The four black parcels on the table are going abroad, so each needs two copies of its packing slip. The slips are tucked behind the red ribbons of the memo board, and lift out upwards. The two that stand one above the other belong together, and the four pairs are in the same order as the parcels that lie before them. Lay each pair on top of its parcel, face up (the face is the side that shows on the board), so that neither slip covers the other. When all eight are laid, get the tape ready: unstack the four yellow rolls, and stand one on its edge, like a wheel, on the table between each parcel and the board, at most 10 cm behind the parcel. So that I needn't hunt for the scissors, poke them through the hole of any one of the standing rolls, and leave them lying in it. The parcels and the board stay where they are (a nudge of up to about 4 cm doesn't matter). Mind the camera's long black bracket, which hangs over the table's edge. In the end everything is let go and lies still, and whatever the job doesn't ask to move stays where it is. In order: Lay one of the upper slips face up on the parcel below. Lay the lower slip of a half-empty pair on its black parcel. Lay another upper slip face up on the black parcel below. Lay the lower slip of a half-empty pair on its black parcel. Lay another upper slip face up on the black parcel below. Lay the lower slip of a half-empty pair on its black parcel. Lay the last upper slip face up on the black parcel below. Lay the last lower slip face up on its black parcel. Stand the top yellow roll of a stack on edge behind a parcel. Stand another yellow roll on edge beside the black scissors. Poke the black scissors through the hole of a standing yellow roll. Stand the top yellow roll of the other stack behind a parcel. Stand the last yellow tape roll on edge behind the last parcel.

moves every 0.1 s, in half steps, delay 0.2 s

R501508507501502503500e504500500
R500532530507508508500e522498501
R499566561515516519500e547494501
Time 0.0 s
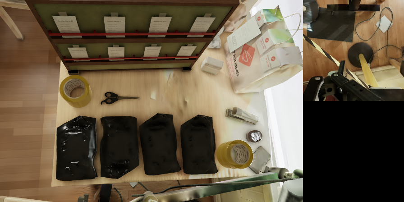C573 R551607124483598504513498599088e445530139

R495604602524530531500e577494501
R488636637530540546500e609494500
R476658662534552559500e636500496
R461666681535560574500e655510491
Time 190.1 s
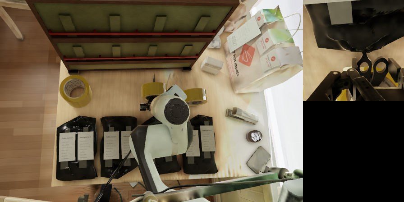C573 R530720307496596529400497493053e527615179

R505494496501502494490e499476502
R505494496501502494490
R506494494499502493490
R507494492499502493490
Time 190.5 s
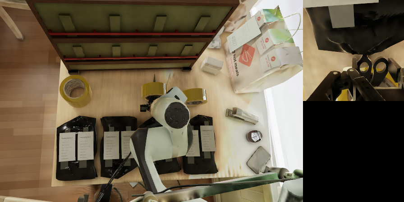C573 R530721307495595531400497493053e528615178

R508492493497502494490
R506492497498502495490
R506492501
R503496504
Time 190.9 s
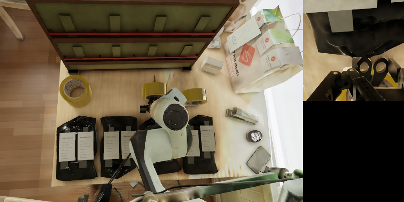C573 R530721306497595531400499494053e528614178

hold
hold
R499504502
hold
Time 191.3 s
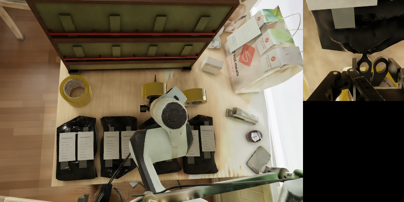C573 R531719306499595530400501494053e527612178

hold
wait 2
R499502502500500500514
R499502502500500500512
R499502502500500500512
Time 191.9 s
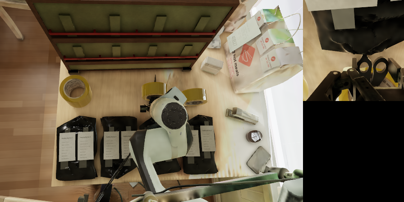C573 R531719306499595530400501494053e527612178

R499502502500500500508
hold
hold
hold
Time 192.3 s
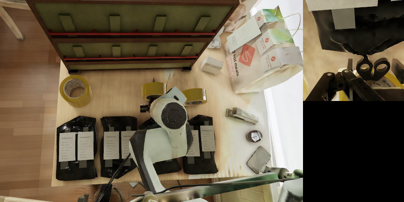C573 R531719306499595530400501494065e527612178

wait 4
R500476491
R501448485
R503410470
R503380452
R488382425506494501500
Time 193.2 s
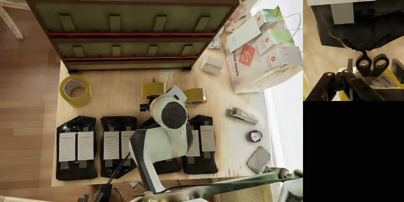C573 R530716308498595533400500495065e528610176

R467396405514488503500
R435432406522484505500
R413462417528482506500
R425484437519486506500
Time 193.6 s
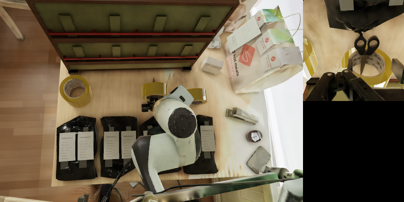C573 R529700302496591541400500491065e532603167

R419498461515488506500
R420504484514490503500
R416504500517490502500
R411510509516490504500
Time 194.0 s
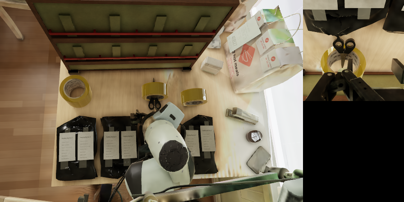C573 R517698297490585551401498484065e535602158

R409512517516492504500
R413514521513492505500
R411512529513494505500e494538528
R413508535513494505500e492538532
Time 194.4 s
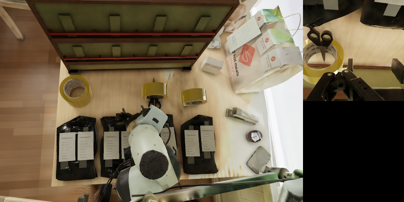C573 R503699299487581558402499479065e534604161

R419504536513494505500
R424490543511496506500
R430478546509496505500
R439470546510498503500
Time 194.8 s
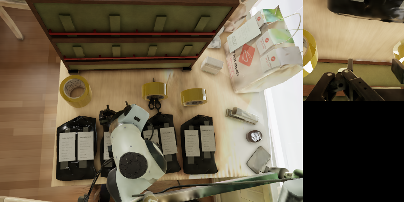C573 R490700302484577561403499476065e533607165

R459476534506500501500e486494534
R460456533504500500500e486476531
R454432534504500500500
R467438528
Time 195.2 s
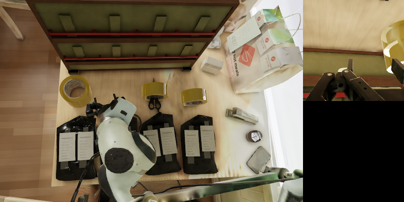C573 R480696308481574564404498473065e531609170

R485458515
R504484500497502494500
R515498494495502493500
R518500492495502493500
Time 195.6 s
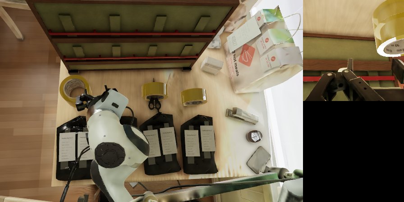C573 R473688313478571567404497472065e530608173

R518498492495502493500
R515498492497502494500
R511498492
R505500491
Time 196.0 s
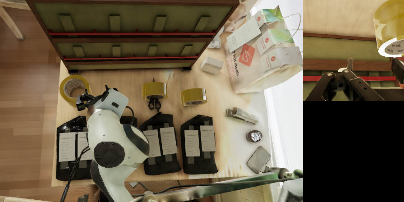C573 R474688313480572567404498473065e530607173

R496502491
R492502493
R491502495
R494502499
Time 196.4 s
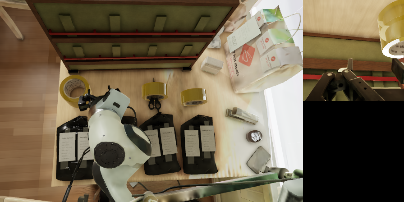C573 R476688312482573566404500474065e530605173

R497502501
hold
hold
hold
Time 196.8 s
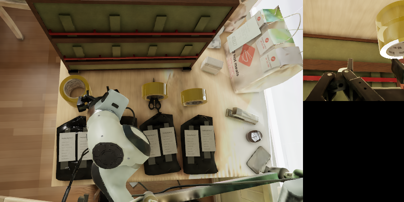C573 R475688312481573566404499473065e530604173

R485518519496498498500e491518520
R453560549485494494500e468550563
R416604571476490489500e443584601
R403614575475486491500e433598607
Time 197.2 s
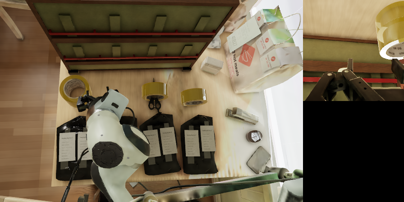C573 R474690312483575563403499474065e528605177

R421592562486488497500e448594579
R455564541495492504500
R493542521502494505500
R513528509502496505500
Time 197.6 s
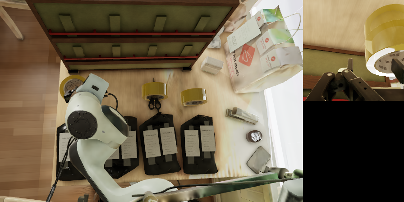C573 R460701320485583554405503470065e521609188

R513520505502496505500
R504514505502496505500
R494514503503496506500
R485512503502496508500
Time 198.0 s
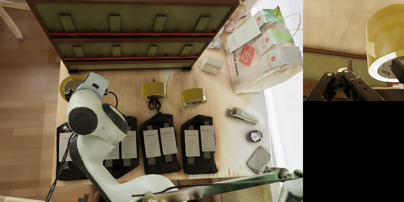C573 R464703321486583554405503470065e520613189

R480510503502496505500
R485506503
R492502502
hold
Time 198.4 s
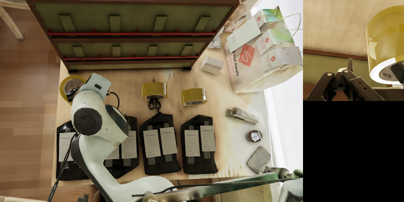C573 R462705321482582554405500468065e521616188

R504496500
R504496500
R504498497
R504498497
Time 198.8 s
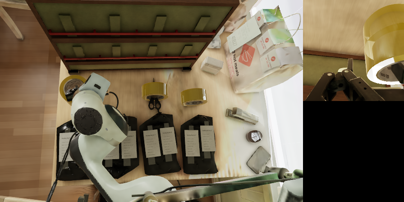C573 R461705321481582554405499468065e521618188

R504498497
R504498497
R504498497
R504498497
R504498497
R504498497
R502498496
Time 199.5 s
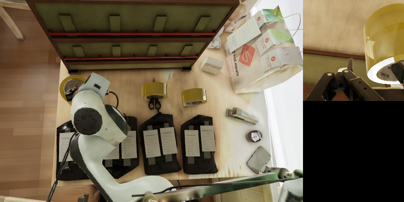C573 R462705322482582554405500468065e521618188

R502498496
R502500496
R500502496
R498502495
R497502496
R496500498
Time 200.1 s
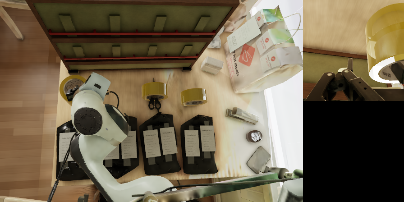C573 R462705321483582554405501468065e521617188

hold
hold
hold
hold
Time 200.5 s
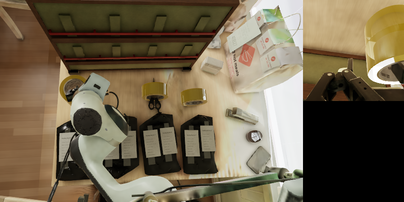C573 R462705321483582554405501468065e521617188

hold
R500500500500500500460
R500500500500500500460
R500500500500500500460
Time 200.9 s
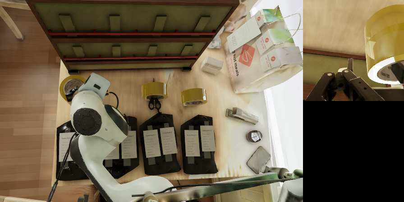C573 R462705321483582554405501468065e521616188

R500500500500500500460
R499500502500500500470
R500502500500500500481
R502502501500500500484
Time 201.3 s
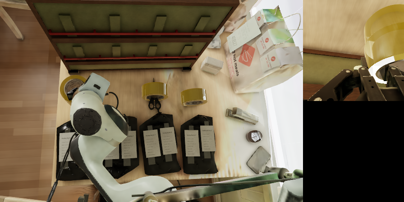C573 R462705321483582554405501468024e521616188

R502502501500500500484
R502502501500500500484
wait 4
R502474501
R502446501
R502434496503508515490
R499428488504514530490e521462473
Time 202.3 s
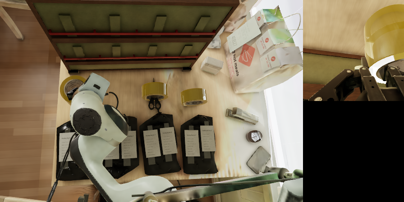C573 R462704321483582555405501468023e521615188

R501432473506518544490e531470455
R506442460506520549490
R506436455506522549490
R500424457506522551490
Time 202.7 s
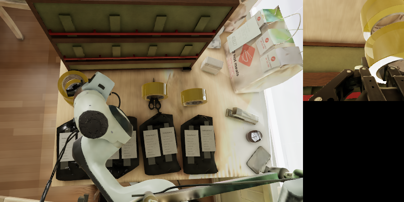C573 R462696321477578559404490475023e523613185

R492436468504516539490e527488453
R489450483503508524490e515488472
R488464493501504514490
R487470500500502509490
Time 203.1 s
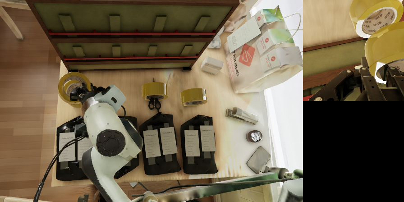C573 R465690316468570564405471484023e528612178

R490472501501500507490
R492474502
R496476503
R497482501
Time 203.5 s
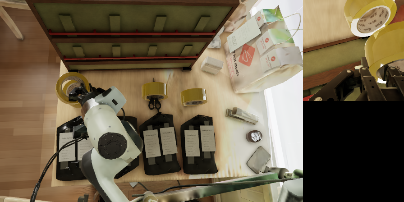C573 R463689315466569564407467486023e528612177

R500490500
hold
hold
hold
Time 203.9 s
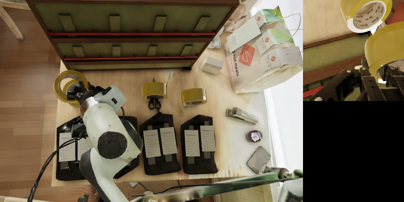C573 R463686316465568564407467485023e528610177

hold
hold
hold
hold
hold
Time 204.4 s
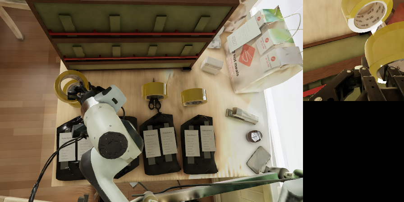C573 R463686315466568564407467485023e528610177

R496502503
R496502503498502504490e500506500
R496504500493508512490e500508500
R495506497488518526490e501510498
R494510494480530541490e502512496
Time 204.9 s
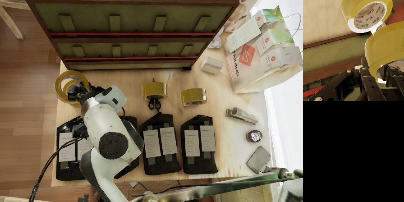C573 R463686315465569564407466486023e528610177

R493512492471542557490e503514495
R494512490465552570490e504516493
R499512490459562580490e506518489
R503514490454570589490e506522489
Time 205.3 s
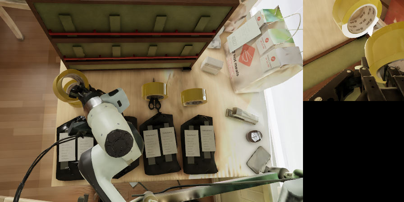C573 R463687314460568561417444507023e529611176

R508518493448578597490e507524488
R515520494443584601490e507524488
R522524496439588604490e505526487
R529528497437590604490e505526487
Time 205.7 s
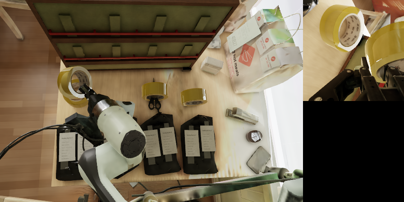C573 R465690312452564560461423550023e529612175

R536532497435590603490e505526487
R541538495436590602490e505526487
R544542494438590598490e505524487
R546546491441586593490e504524488
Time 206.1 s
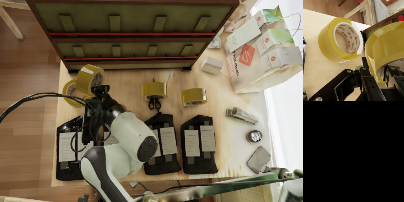C573 R471696311448559562529444577023e530614173

R545548488443580585490e504522488
R542546489449574577490e503520490
R538542489455566567490e503518490
R531536489463558555490e502516492
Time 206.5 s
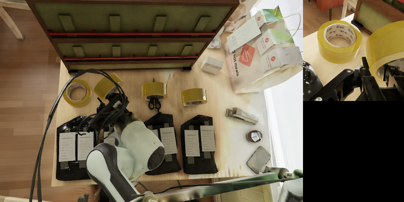C573 R478703309449556565572486568023e531616171

R523528492472546544490e501514494
R514518496481532531490e500512496
R506506501490520519490e501508498
R503498504496512512490
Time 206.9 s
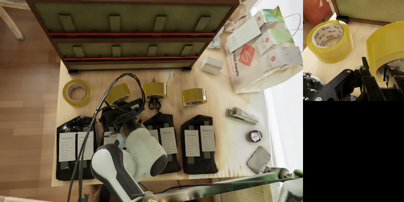C573 R483710306453557568587519545023e531617170

R502496505499508506490
R499496506500506504490
R499496506500506504490
R499496506500506504490
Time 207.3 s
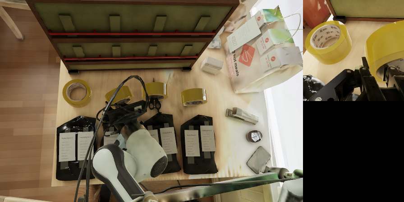C573 R484710305453557568588524541023e531618170

R499496506501504503490
R500498504
R498498504
R498498504
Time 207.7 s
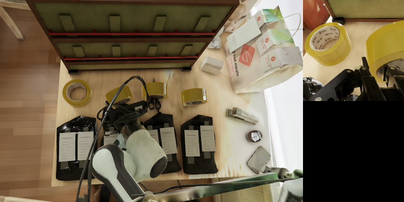C573 R484710306454556569589526539023e531618170

R498498504
R498498504
hold
R499498502502500501529
R501498503500500500529
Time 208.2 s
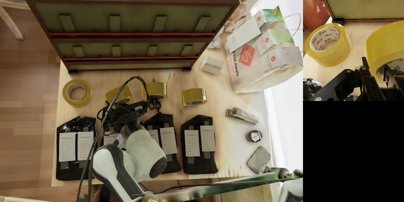C573 R484710306454556569589526538023e531618170

R502500501500500500529
R503502499500500500520
R504506497500500500509
R504508497
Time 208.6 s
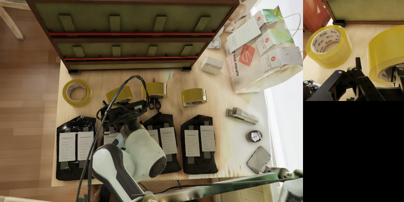C573 R483709307454555569589526539047e531618170

R504508497
R502506496
R501506498
R501504498
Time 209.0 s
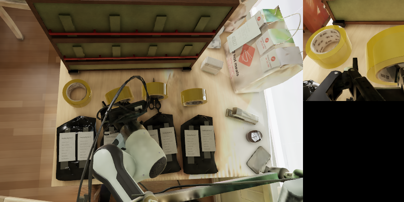C573 R483709306454555570589526538051e531619170

hold
hold
R511490483
R522478468
R535460448
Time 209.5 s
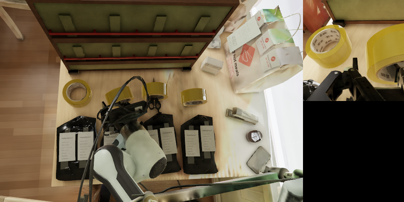C573 R484710306454555570589526538051e532619169

R539444428
R532426424505486496500
R524416426509472491500
R509412437514462487500
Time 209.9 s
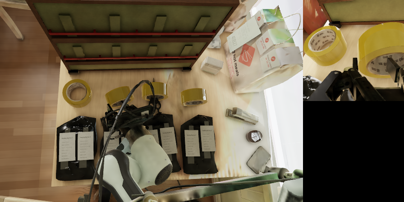C573 R490705301455553572589526537051e534618161

R497414446519458485500
R487440461516468488500
R481464476511478492500
R475484487506488497500e501486494
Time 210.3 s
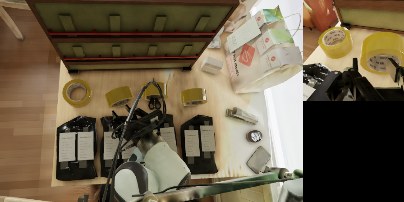C573 R494694295447550568584519551051e537617149

R474492493503492499500e500488504
R478494495502494501500
R481494497
R486494497
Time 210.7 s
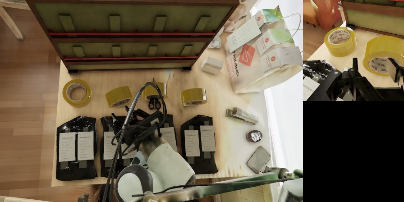C573 R494692293445550567581515556051e537616146

R491496500
R496496500
hold
hold
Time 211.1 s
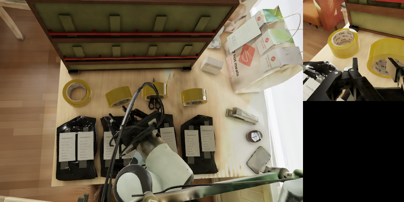C573 R491691293443548567580515558051e537616146

R504502497
R504502497
R504502497
R504502497
R504502497
R504502497
R502502496
R499502497
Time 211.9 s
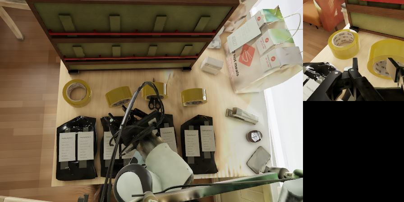C573 R491691293443548567580515558051e537616146

R499504497
R497504496
R499504497
hold
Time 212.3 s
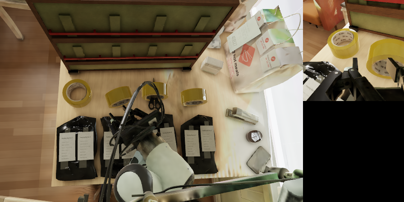C573 R492691293443549566580515558051e537615146

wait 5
R497498501502498496500e499498502
R489498503506492489500e499498506
R479498505513482480500e498498512
R466500509521470466500e498500521
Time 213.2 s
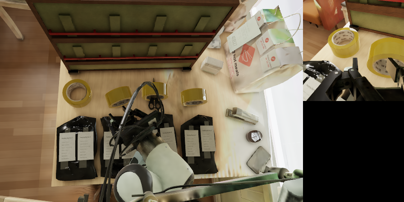C573 R491691293443549566580515558051e537615147

R455500512529458454500e496502528
R444502515537448445500e495504534
R439504520544440435500e493506542
R436508522551432427500e490508547
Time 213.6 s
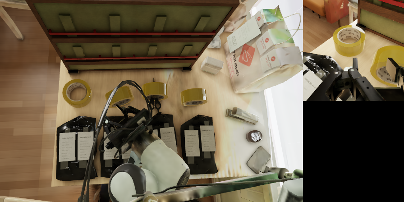C573 R485691293441552562571496571051e537614149

R435512524555424423500e490508552
R435516524560418419500e487510557
R437520525562412415500e485512558
R438524526565410413500e484512559
